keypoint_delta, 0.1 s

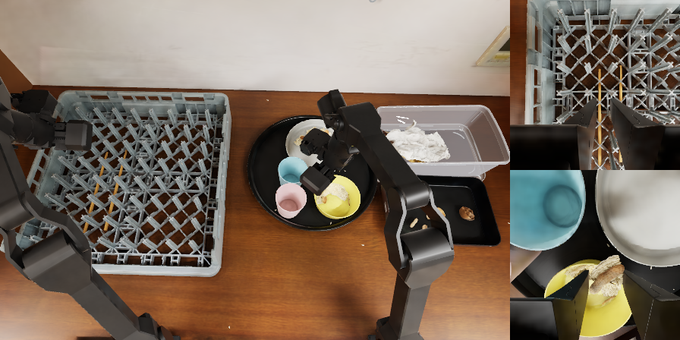R 181 723 347, -3 100 2, 68 1 73, 30. L -438 605 376, 0 92 38, 100 1 -3, 13. Camera 805, -1 90 44, 100 1 0

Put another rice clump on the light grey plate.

R493501520489500522494501498 L500500500504500500495500500
